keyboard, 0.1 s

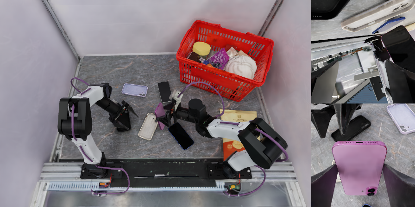R 1 826 408, -90 20 39, 42 18 89, 72. L -156 878 388, 65 73 -22, 60 -31 74, 73. Camera 968, -3 87 49, 100 3 0

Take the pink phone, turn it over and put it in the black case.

R> a1 r1 s7 i3 q2 j2 x12 L> d7 r6 w3 k5 q4 l3 z9
